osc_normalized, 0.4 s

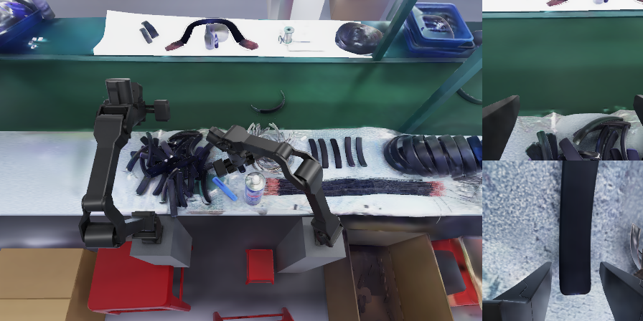R 259 -6 31, 11 -13 -99, 39 -91 16, 36. L 355 308 279, 78 1 -63, 1 -100 -1, 86. Camera -190 6 963, 46 -1 -89, 1 -100 2

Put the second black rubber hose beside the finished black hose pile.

[0.004, -0.009, -0.062, 0.002, -0.004, -0.023, 0.62, 0.000, 0.000, 0.000, 0.000, 0.000, 0.000, -1.00]
